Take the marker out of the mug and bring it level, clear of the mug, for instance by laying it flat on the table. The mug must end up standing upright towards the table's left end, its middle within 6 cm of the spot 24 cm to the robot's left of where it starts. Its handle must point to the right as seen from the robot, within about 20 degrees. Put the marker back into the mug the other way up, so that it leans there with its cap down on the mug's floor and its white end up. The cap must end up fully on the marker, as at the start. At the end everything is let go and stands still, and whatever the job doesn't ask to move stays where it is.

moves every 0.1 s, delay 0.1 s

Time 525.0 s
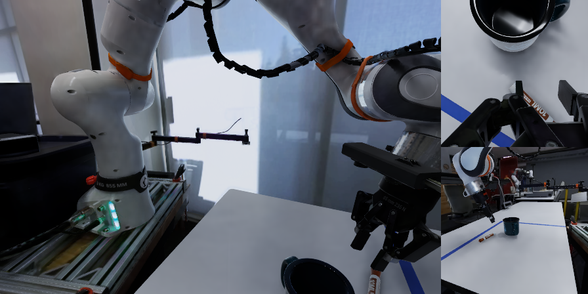C515 R564570331468595500499500600045e487443367

R463469498496545479500
R463470498494544480500
R464471499493543482500
R469475500493535485500
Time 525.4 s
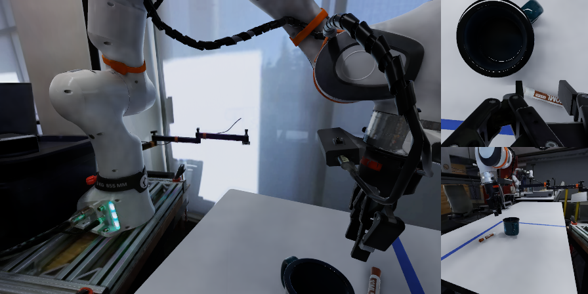C515 R555562328489599504543501590045e472432369

R475480502494527488500
R484487503496517492500
R490493503498509495500
R495496501499504497500
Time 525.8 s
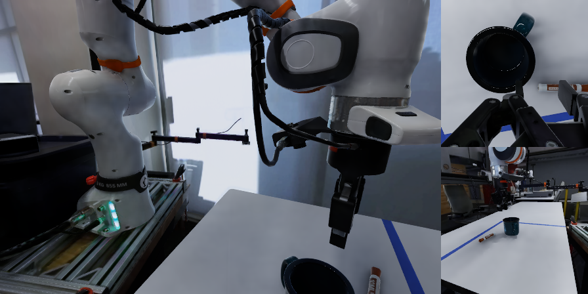C515 R550558328497600501561501579045e462426373

R498498499
R500499499
R500499498
hold
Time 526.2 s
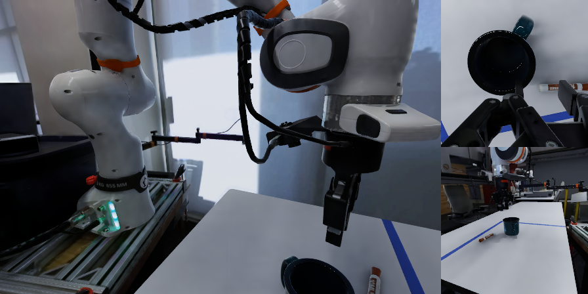C515 R549558328499600500563500578045e461426373

R500498501
R501498502
R501499502
hold
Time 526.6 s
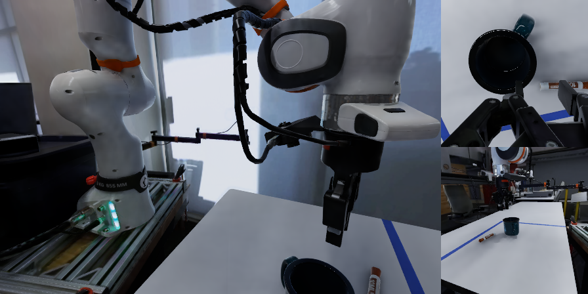C515 R549557328500600500563500578045e460426374

hold
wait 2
R499511501500500500495
R497521502
R495538503
